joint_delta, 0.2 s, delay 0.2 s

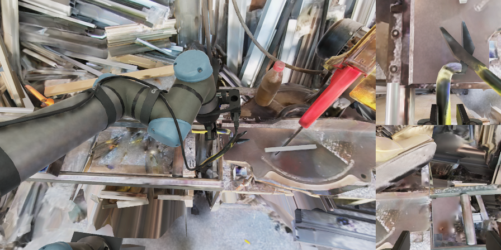R joints -130 -83 -93 -73 109 -37, 373 -687 422, 48 1 -88, 0 -100 -1, 88. L joints -109 -95 -115 -53 79 66, 417 -32 158, 4 -24 -97, -100 -7 -3, 25. Camera 91 3 763, 49 8 -87, 11 -99 -2

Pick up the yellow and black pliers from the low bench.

L451429544509483573476
